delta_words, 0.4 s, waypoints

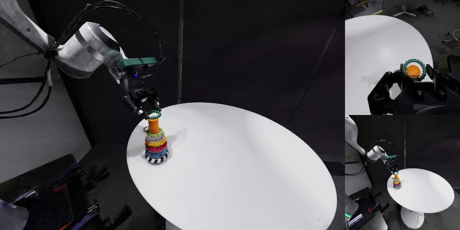R -75 214 405, 57 71 -42, -59 0 -81, 63. Camera 428, -1 48 88, 100 2 0

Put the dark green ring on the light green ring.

R left 1 down 26 near 1 tipaway 0 close 11
